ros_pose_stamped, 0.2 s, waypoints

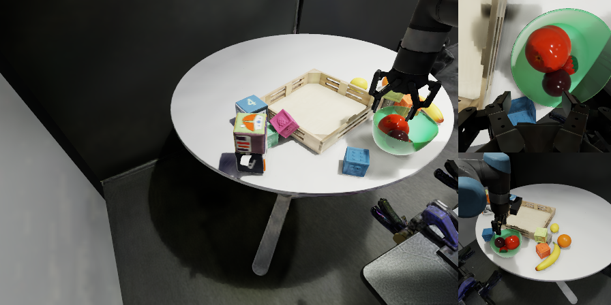R 441 -28 127, -11 18 -98, -87 -49 1, 66. Camera 134 537 561, 65 -24 -72, -43 -90 -10
pose: {position: {x: 0.4413, y: -0.0276, z: 0.1265}, orientation: {x: -0.858, y: 0.502, z: 0.093, w: 0.049}}
gripper: {position: 0.0661}

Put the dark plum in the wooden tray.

pose: {position: {x: 0.4117, y: -0.0530, z: 0.1119}, orientation: {x: -0.846, y: 0.521, z: 0.099, w: 0.059}}
gripper: {position: 0.0664}
